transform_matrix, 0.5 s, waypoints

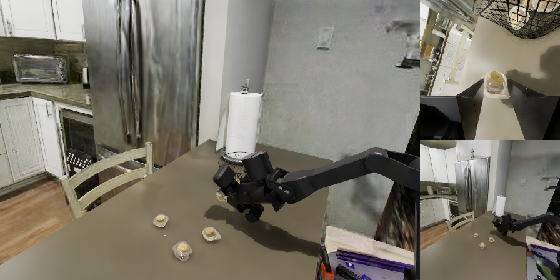R 512 -79 69, 81 -32 -50, -59 -30 -75, 31. Camera 249 542 496, 43 -83 -35, -88 -48 6
matrix: -0.087 -0.586 0.805 0.512 -0.901 -0.299 -0.315 -0.079 0.425 -0.753 -0.502 0.069; gripper: 0.031

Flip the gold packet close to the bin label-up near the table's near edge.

matrix: -0.299 -0.479 0.825 0.454 -0.947 0.254 -0.196 -0.055 -0.115 -0.840 -0.530 0.072; gripper: 0.028
